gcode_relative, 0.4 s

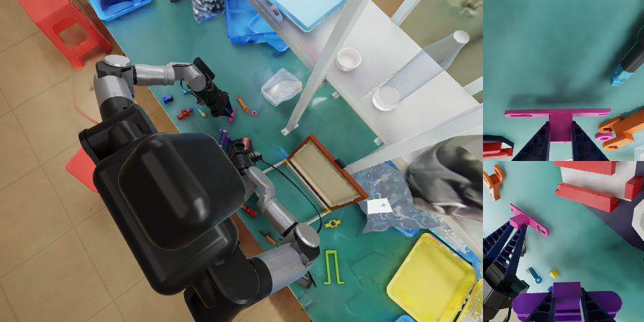R 255 181 72, 26 74 -62, -60 -38 -70, 22. L 347 303 29, 28 -39 -87, 84 55 2, 19. Camera 118 -109 1044, 13 19 -97, 81 -58 0

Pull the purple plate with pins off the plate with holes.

T1 G91 G1 X0.0 Y0.0 Z0.0 A0.0 B0.0 C0.0 S0.0
T2 G91 G1 X-0.4 Y0.3 Z-3.3 A0.0 B0.0 C0.0 S0.0
